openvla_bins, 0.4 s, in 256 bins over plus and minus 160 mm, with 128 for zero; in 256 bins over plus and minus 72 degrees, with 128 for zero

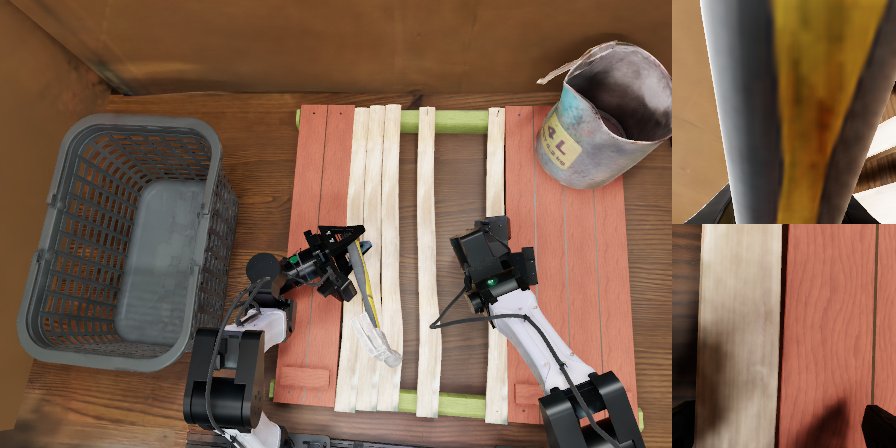R 325 69 1055, 45 -19 87, 88 -10 -47, 78. L 45 27 993, 90 -44 1, 32 66 68, 38. Camera 1128, -13 -26 -96

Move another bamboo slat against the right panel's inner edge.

128 128 128 128 128 128 195 128 128 128 128 128 128 0
